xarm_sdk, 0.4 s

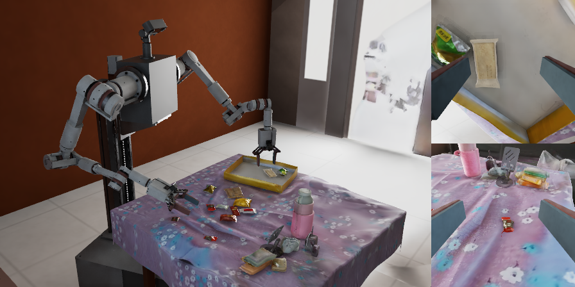R 399 -411 118, 94 -1 -35, 0 -100 3, 78. L 539 183 83, 1 2 -100, -82 -57 -2, 77. Camera 949 -1676 884, -32 88 -34, 94 34 0
right.set_servo_cartesian([398.7, -410.5, 117.6, 174.7, -69.2, 5.2])
right.set_gripper_position(847)
left.set_servo_cartesian([538.8, 183.1, 82.5, -179.1, 0.6, -55.2])
left.set_gripper_position(835)

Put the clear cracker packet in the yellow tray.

right.set_servo_cartesian([398.7, -412.5, 115.9, 174.8, -69.1, 5.0])
left.set_servo_cartesian([486.3, 66.4, 86.3, -179.5, -0.1, -59.3])
left.set_gripper_position(850)
